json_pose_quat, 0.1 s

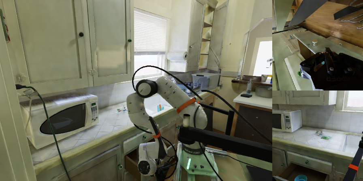R 217 -37 -228, -6 -76 -65, 28 61 -74, 0. Camera 48 813 581, 36 -90 -24, -93 -37 0
{"arm": {"position": [0.217, -0.037, -0.228], "rotation": [0.034, 0.140, 0.897, -0.418], "gripper": 0.000}}

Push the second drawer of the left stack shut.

{"arm": {"position": [0.246, -0.071, -0.253], "rotation": [0.063, 0.121, 0.886, -0.443]}}
